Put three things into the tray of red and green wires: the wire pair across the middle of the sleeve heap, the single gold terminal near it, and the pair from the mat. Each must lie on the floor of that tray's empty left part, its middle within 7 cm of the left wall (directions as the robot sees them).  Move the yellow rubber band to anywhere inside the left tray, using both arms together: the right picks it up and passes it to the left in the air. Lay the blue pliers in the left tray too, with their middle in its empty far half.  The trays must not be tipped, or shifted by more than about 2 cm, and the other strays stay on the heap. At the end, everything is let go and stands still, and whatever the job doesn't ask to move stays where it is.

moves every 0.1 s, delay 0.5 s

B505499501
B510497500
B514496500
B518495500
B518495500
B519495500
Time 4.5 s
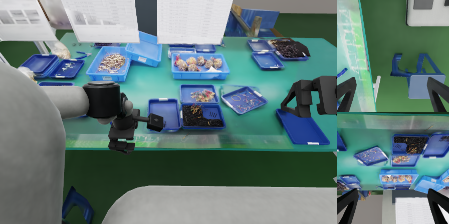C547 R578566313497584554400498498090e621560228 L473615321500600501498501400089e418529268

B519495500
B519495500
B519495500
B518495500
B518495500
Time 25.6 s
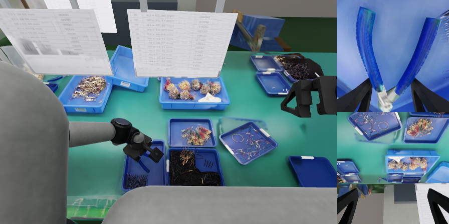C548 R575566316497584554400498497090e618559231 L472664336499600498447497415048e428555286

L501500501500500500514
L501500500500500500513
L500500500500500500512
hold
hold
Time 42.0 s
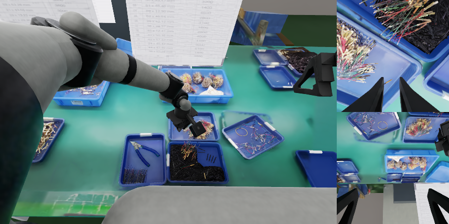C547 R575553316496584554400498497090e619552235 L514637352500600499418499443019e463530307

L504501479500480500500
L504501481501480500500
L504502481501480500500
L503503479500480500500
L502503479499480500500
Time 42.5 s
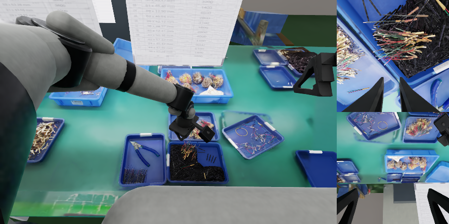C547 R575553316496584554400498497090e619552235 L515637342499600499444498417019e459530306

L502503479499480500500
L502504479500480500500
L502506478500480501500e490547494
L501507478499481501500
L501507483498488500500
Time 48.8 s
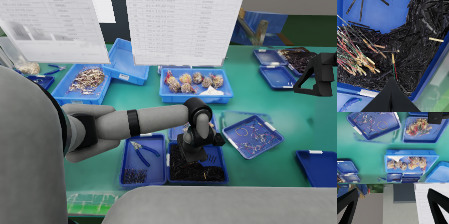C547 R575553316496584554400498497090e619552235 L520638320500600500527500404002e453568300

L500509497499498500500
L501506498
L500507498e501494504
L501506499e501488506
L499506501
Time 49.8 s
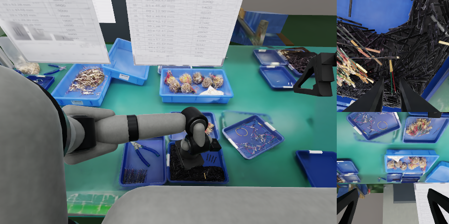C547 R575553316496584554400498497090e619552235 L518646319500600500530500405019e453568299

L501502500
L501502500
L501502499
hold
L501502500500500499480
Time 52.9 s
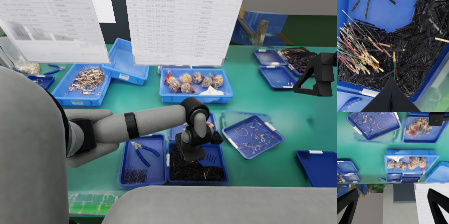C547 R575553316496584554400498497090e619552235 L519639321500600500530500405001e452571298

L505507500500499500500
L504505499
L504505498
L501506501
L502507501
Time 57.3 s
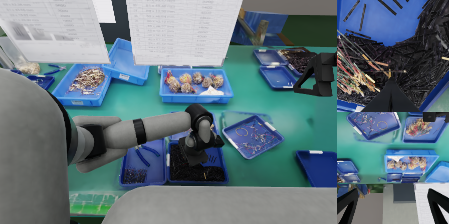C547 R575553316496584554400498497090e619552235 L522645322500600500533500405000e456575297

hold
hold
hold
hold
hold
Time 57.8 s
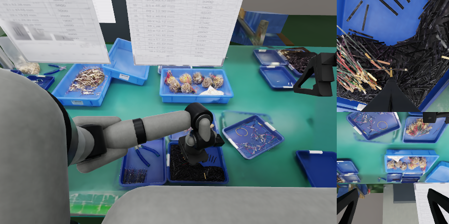C547 R575553316496584554400498497090e619552235 L522644322500600500533500406000e456575297

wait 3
L499503500500498500514
L499505499500497500510
L498506497500497500508
Re500497498 L499505496
L499504500
L500503501
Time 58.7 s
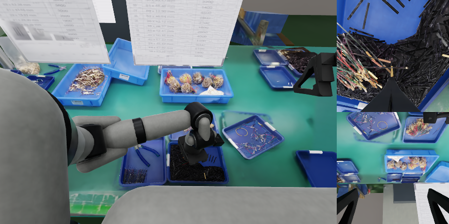C547 R575553316496584554400498497090e619552235 L521644322500600500533500406001e456575297

L500502501
hold
hold
hold
hold
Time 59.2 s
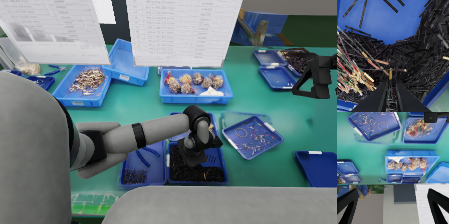C548 R576553314497585553400498497090e620551233 L522646319500600499536499407010e457576294

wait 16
L500502501500500500491
L500502501500500500491
L500501499
hold
hold
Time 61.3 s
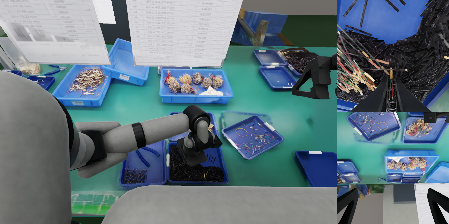C548 R575553314497584553400498497090e619552233 L522646320500600499536499407010e457576294

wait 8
L501499496
L500497494
L500491493
L499485496
R501496499 L500478501
R501496500 L499474508
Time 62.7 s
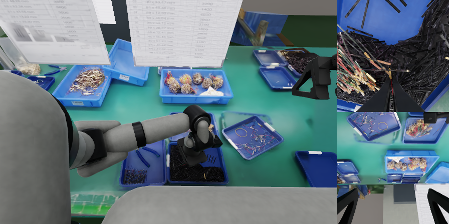C548 R575553314497584553400498497090e619551233 L522646320500600500536500407003e457575294

L499483507
R500503500 L499493503
R500503500 L500498499
R501502500 L500498498
L500498498
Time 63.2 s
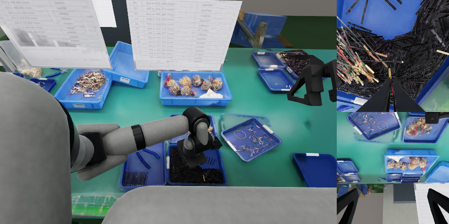C547 R572559318496584554400498497090e617555234 L519647322500600499536499407003e454579296

L500498499
L501498499
L501498499
L500498499
L501498499
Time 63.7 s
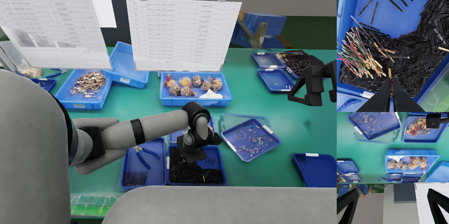C547 R573559318497584554400498497090e617555234 L518645324500600500536500407003e453576297

L500498500
R500497500 L500497500
R500497500 L499498502
hold
hold
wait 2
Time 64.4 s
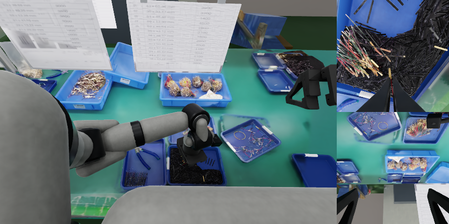C547 R573561318497584554400498497090e616555233 L518646323501600499536499407003e453577297

hold
hold
L500499505501503500498
L499499510501506500498
L497496523502511499498
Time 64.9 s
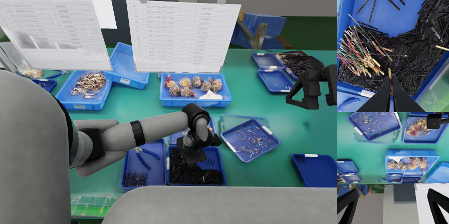C547 R573561318497584554400498497090e616556233 L518646323500600499536499407003e453576298

L495494533504515499498
L493492539505517500498
L495492539505518500498
L496493537504519500498
L497494536504519499498
L497496534504519499498
L496500531503519500498
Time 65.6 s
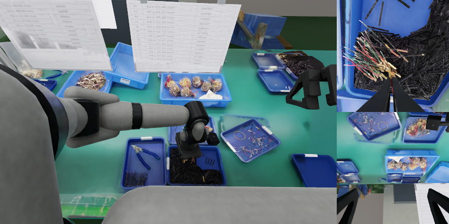C547 R573561318496584554400498497090e616556233 L516648331500600501519501402003e454559305

L496506525503519500498
L498510521503519500498
L500508509501511500498
L501510502500508500498
L503514499500509499498
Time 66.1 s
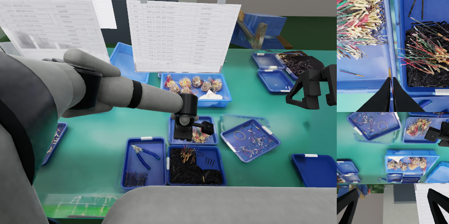C547 R573561318496584554400498497090e616556233 L513646349503600508486508401003e458544308

L502517498500509499498
L500513498500507500498
L501508498500505500498
L504506498500504499498
L503506498
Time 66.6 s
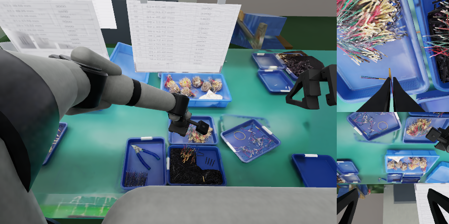C547 R573561318496584554400498497090e616556233 L512651358505599512463513408003e460544308

L501507498500502500498
L502506498
L503505498500503499498
L503505498500503499498
L501504499
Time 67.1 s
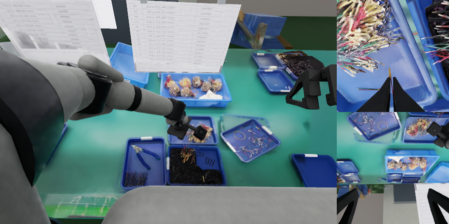C547 R573561318496584554400498497090e616556233 L512656358507599512454514412003e461547308

L502502499
L503501498
L503500498
L502500498
L502500499
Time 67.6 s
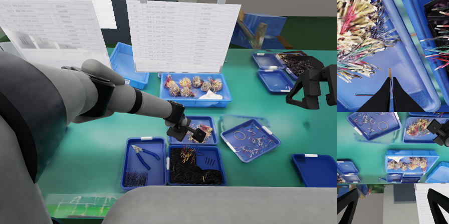C547 R573561318496584554400498497090e616556233 L512659358506599512452514414003e462549308

L502500499
hold
hold
hold
hold
L500499500500500500514
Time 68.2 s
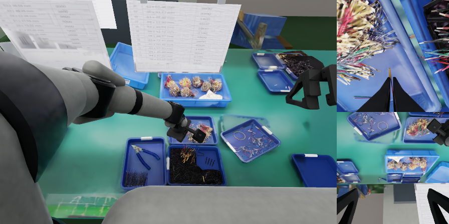C547 R573561318496584554400498497090e616556233 L512659358507599512451514414003e462549308

L500499500500500500511
L500499500500500500508
hold
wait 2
L501490499
L501482498
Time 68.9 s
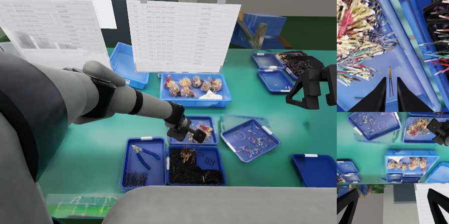C547 R573561318496584554400498497090e616556233 L512659358507599512451514414013e462549308

L502476498
L497477500
L494487500
L494495500
L496499498
L497499498
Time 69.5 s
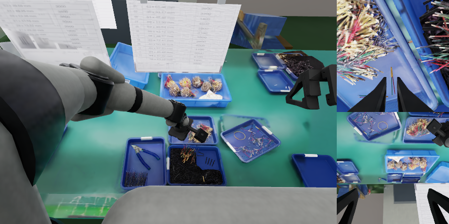C547 R573561318496584554400498497090e616556233 L514655357508599512450515415013e461547308

L497499498
L497499498
L497499499
L498499500
hold
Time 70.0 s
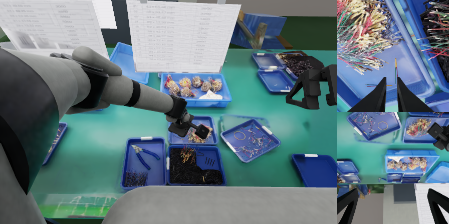C547 R573561318496584554400498497090e616556233 L514651358508599514450516415013e460543308

hold
hold
L500493499500503501500
L501487497499507501500
L506484490499512501500
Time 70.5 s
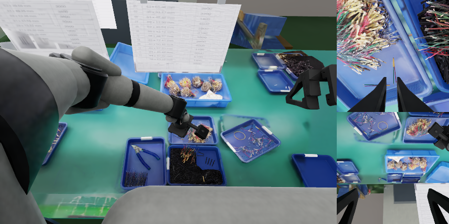C547 R573561318496584554400498497090e616556233 L513651357508599513451515414013e460542308

L509485483499516501500
L512490473499519502500
L514493471499519502500
L516496468499519502500
L516497467499519502500
L514497478499512500500
L513497479499512500500
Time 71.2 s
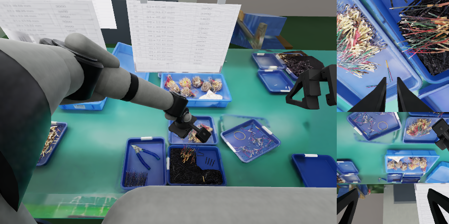C547 R573561318496584554400498497090e616556233 L515646351506599509437511424013e459537308

L514498473499516502500
L511498478499513501500
L516497476499514500500e504499501
L515498473499516501500e505499501
L511499477499511501500
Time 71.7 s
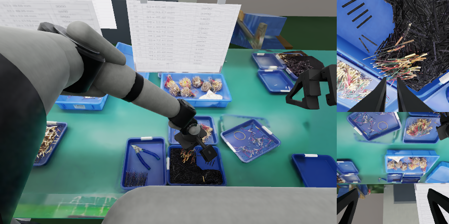C547 R573561318496584554400498497090e616556233 L520645337505600505418507443013e461532308

L511499477499512501500
L512498477499514501500
L512499478499513501500
L511501481499512501500
L508503484499511501500
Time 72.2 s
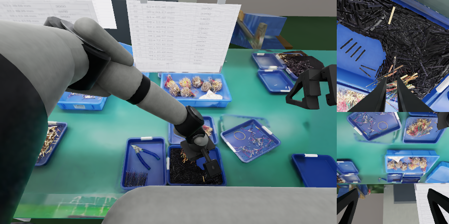C547 R573561318496584554400498497090e616556233 L525645325503600503407504462013e464531308

L508503485499510501500
L507502488499508500500
L505501492499506500500e500505501
L503503495500504500500e498507501
L503505495
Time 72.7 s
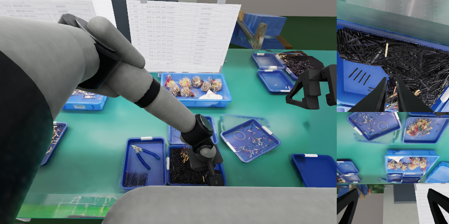C547 R573561318496584554400498497090e616556233 L529646316500600501402501480013e468531308

L503505497499502500500
L503505498499503500500
L503505499500503500500
L503505497500503499500
L503503497
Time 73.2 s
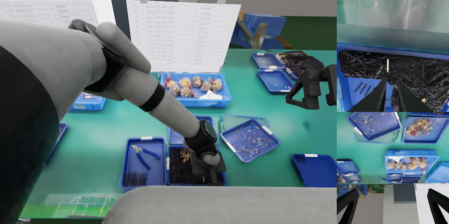C547 R573561318496584554400498497090e616556233 L530648312499600500400499490013e470532309

L502501498
L503500499
L503500498
L503500499
L503499499
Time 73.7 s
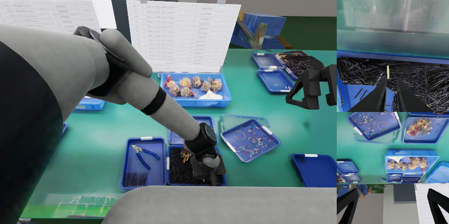C547 R573561318496584554400498497090e616556233 L530650311498600500400498493013e471535309

L503499499
L502499499
hold
hold
hold
L501502500
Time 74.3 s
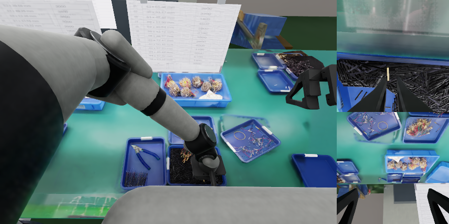C547 R573561318496584554400498497090e616556233 L531651311499600500400499493013e471535309

L501504500
L501505500
L501505499
L502504500
L501504499
L501503499e496507500
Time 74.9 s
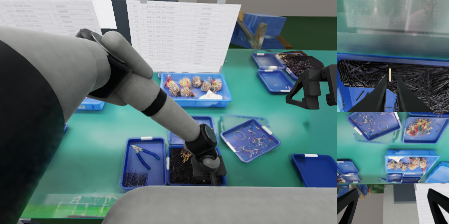C547 R573561318496584554400498497090e616556233 L531651311499600500400499494013e471536309

Le495506500
L499501498
hold
hold
hold
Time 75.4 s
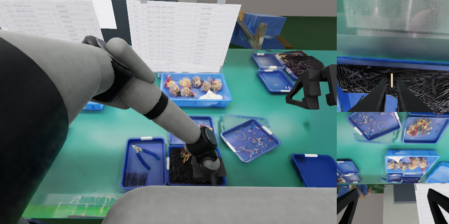C547 R573561318496584554400498497090e616556233 L532654311499600500400499494013e472538309

hold
L500500499499500500488
L500500498499500500488
L500500500 B500500500
hold
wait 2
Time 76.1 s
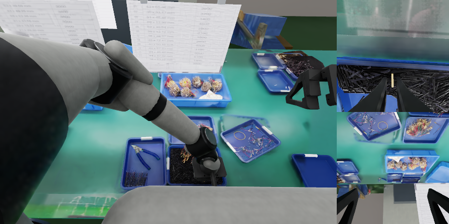C547 R573561318496584554400498497090e616556233 L532654311499600500400499495007e471539309

L498492501
L498484502
L496479505
L496479509
L495488507
L496495503
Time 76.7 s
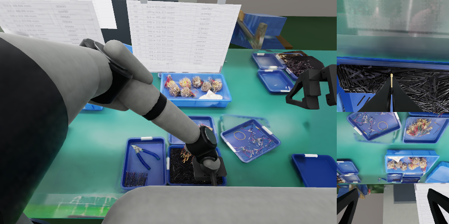C547 R573561318496584554400498497090e616556233 L532654311500600500400500495001e471538309

L498498499
L498499498
L498499498
L498498499
L499498500
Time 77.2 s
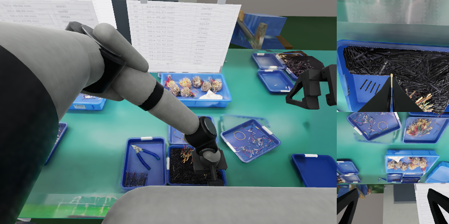C547 R573561318496584554400498497090e616556233 L532647314500600501400500495001e469533309

hold
hold
hold
hold
L497499508
L494499516
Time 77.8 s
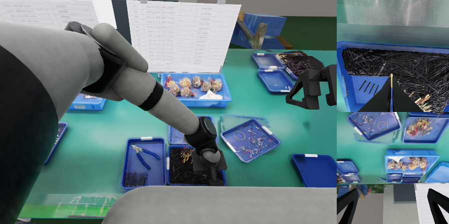C547 R573561318496584554400498497090e616556233 L531647313499600500400499495001e469533309

L489499528501498500499
L485499537502497500499
L486499535
L488499534501498499499
L489498534
L487499536500498499499
L491500522
L492501522501498500499
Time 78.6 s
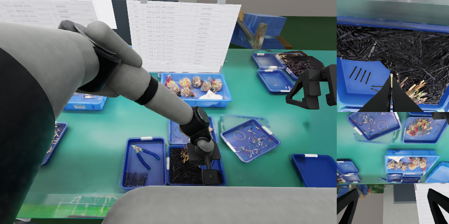C547 R573561318496584554400498497090e616556233 L527646323499600499400498493001e467532309

L491500526
L487499537501498499499
L492500523e499507501
L493502520
L492503523499499500499
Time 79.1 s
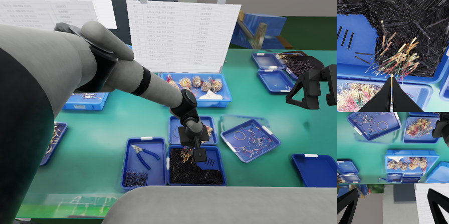C547 R573561318496584554400498497090e616556233 L521646338499600499401499489001e466533309

L486503536
L490502522
L494513511500499500499
L502519506
L499521510500499499499
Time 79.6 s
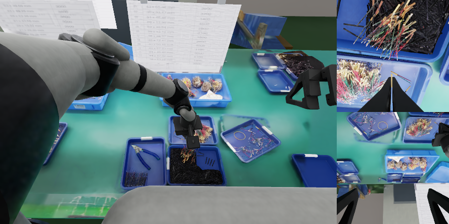C547 R573561318496584554400498497090e616556233 L517645351500600499401500487001e467537309

L499516508
L501512505499499499499
L505510501
L504510500
L503509498
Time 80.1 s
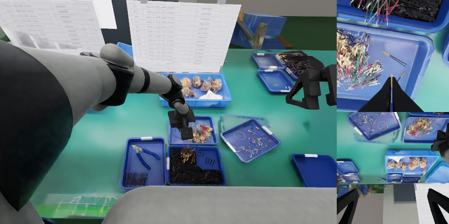C547 R573561318496584554400498497090e616556233 L512650362499600500401499484001e472543310

L503507499
L503506500
L503506499e502505499
L503506498e501504499
L500506499
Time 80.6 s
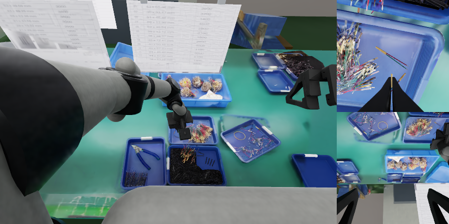C547 R573561318496584554400498497090e616556233 L510656365499600500402499482001e477549310

L501504498
L502501499
L503500499
L503500499
L502500500
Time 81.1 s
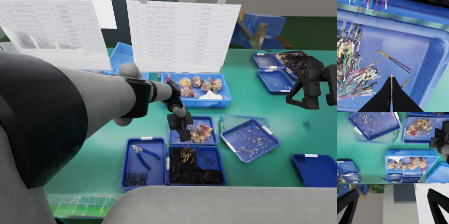C547 R573561318496584554400498497090e616556233 L511658365499600500402499482001e479552310

L502500500
hold
hold
hold
R501506504499500500460 L499499500501500500514
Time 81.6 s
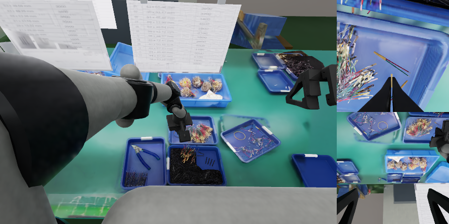C547 R573561318496584554400498497090e616556233 L511659365499600500402499482001e480552309

R502512507498499500460 L500499500500500500512
R503522512496498499460 L501494501500500498510
R504528516495497499471 L498489502501500498500
R502525515495497499486 L499488500501500497500
R502524514495497499500 L497484502501500496500
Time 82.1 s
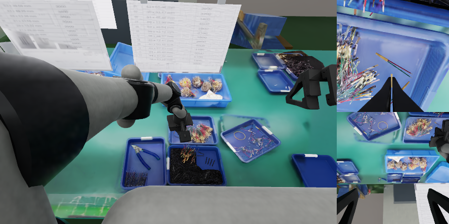C547 R573561318497584554400498497082e616556234 L511659365499600500401499483002e480552309

R503527516495497499500 L496479501501500495500
R504531518494497499500 L496476501501501494500
R501518511497497499500e505499515 L496484502501500496500
R501518511496497499500 L494484497501500495500
R504515518499497498500 L497480490501502493500
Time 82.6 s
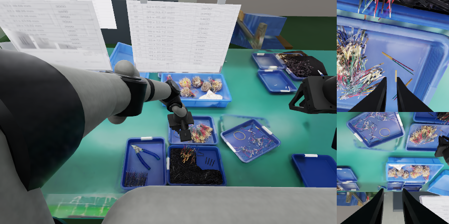C547 R576573324496588548400499495024e618555237 L513656364504600500401504484012e476550310

R507524521496498498500 L495475490501502491500
R501518510496498499500 L493482498502500495500
R501519511496498499500 L491487492501499495500
R502525516496497500500 L494486483501500493500
R505533518494497499500 L495482478500502491500
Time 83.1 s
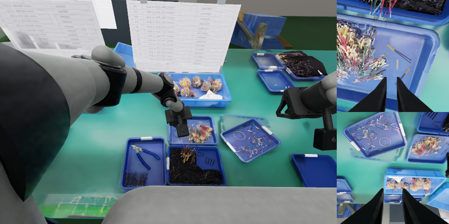C547 R578587331496592540400500491024e619554244 L513647362515599500402515486012e467543310

R501520510496498499500e502484517 L491487491501500495500
R501519510496498499500e502479519 L490491488501500496500
R501514519498497499500 L492492478501501494500
R507518527498498498500 L493490472500501491500e472489486
R502517512497498498500 L491493486501499495500e480494490
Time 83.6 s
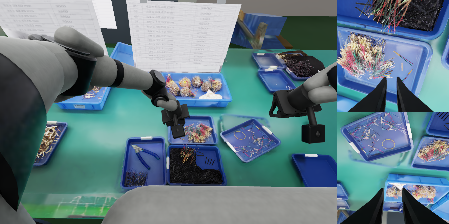C547 R581598339496594534401500487024e620548252 L512638356528596501405528490012e457535307

R502523507495498498500 L489494486501499496500
R503527513495497499500 L493492479501501494500
R505534517494497498500e481477541 L494490470500502492500
R501522509495498499500e486479529 L492495484501500496500
R502517511496497498500 L492493485501500495500
